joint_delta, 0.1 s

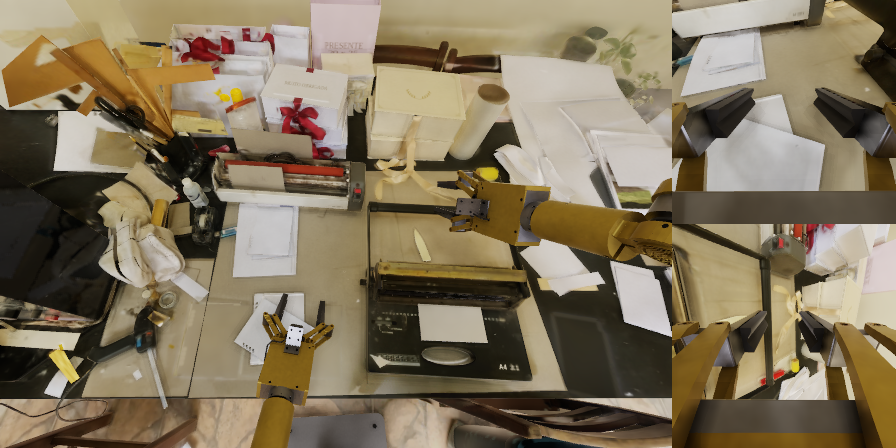R joints -16 56 31 -94 44 89 -27, 631 -222 206, 64 13 -76, 77 -7 64, 43. L joints 70 102 -25 -80 39 84 -66, 468 78 28, 80 -11 -58, -20 -98 -9, 74. Camera 306 34 703, 47 -5 -88, -4 -100 4

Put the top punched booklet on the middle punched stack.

R500500500500500500500502 L503499502500502499498501
